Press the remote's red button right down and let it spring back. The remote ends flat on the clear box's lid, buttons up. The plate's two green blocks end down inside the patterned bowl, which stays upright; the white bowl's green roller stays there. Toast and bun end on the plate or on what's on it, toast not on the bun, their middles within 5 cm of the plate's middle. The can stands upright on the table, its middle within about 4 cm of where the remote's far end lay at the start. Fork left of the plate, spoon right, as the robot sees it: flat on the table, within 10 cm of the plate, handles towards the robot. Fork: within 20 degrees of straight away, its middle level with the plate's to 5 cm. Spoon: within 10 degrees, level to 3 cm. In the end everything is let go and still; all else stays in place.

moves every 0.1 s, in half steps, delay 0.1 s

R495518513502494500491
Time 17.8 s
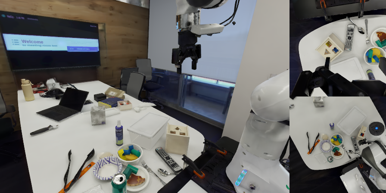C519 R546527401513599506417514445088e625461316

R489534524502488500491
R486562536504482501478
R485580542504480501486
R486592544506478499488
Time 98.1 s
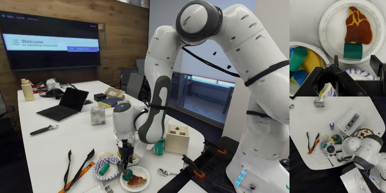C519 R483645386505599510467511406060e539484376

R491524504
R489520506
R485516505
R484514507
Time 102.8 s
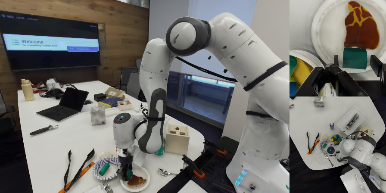C519 R482656386505599511464512407060e533493374

R502496498
R502496498
R502496498
R502496498
R502496498
R502496498
R502496498
R502496498
R502496498
R502496498
R502498498
R504498499
R504498499500500500460
R504500499500500500460
R502500498500500500460
R500500500500500500460
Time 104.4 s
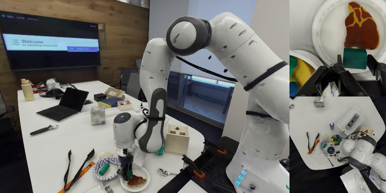C519 R483656386505599511464512407046e533493374

R500500500500500500460
R500500500500500500460
R500500500500500500460
hold
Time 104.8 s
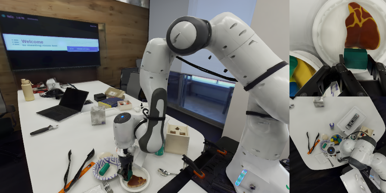C519 R483656386505599511464512407042e533492374

R500464500
R500430500
R480402506498500502490
R463386512496498499490
R447426519492498498490
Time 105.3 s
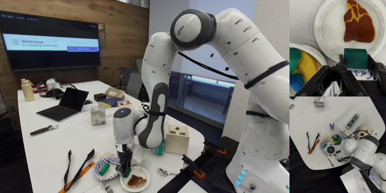C519 R480648386502599511464511408042e536488375

R434472521488498499490
R428518519486498499490
R425550517484498499490
R426566513484498499490
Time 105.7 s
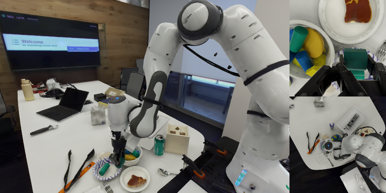C519 R473639390500600508464508407042e541483378

R431568508486498499490
R440564505488500497490
R455558501491500496490
R468552497493500496490
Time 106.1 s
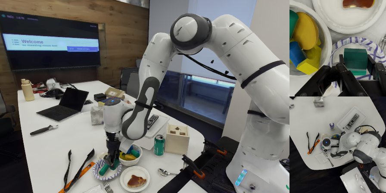C519 R464646392498600503464502407042e538492384

R477546495493498496490
R482542496495498495490
R484538497495498497490
R484538497495498497490
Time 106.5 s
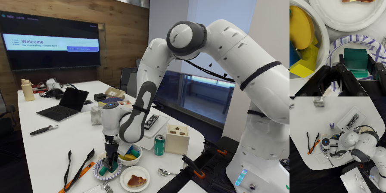C519 R463650392499600502464501407042e536496385

R487538495
R486536497
R486530497
R486524497
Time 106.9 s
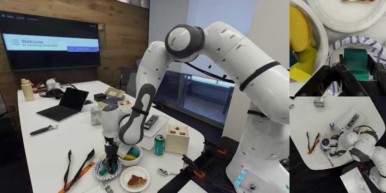C519 R462653392499600501464501407042e535499386

R486520497
R486518497
R488516497
R493514496
